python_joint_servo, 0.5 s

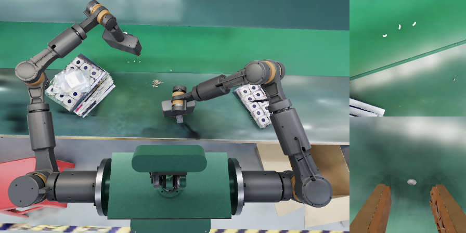R joints 12 109 132 84 114 -42 77, 344 -34 22, 1 0 -100, -18 98 0, 22. L joints -14 80 12 -54 79 -78 156, 601 188 156, 23 -8 -97, -34 -94 -1, 71. Camera -45 -5 1122, 33 -1 -94, 0 -100 1
right.servo_j([0.208, 1.901, 2.312, 1.457, 1.989, -0.736, 1.339])
right.gripper.move(0.022)
left.servo_j([-0.246, 1.396, 0.216, -0.950, 1.376, -1.354, 2.730])
left.gripper.move(0.071)

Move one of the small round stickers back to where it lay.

right.servo_j([0.204, 1.910, 2.302, 1.459, 1.985, -0.725, 1.350])
right.gripper.move(0.018)
left.servo_j([-0.244, 1.397, 0.222, -0.947, 1.381, -1.354, 2.731])
left.gripper.move(0.072)
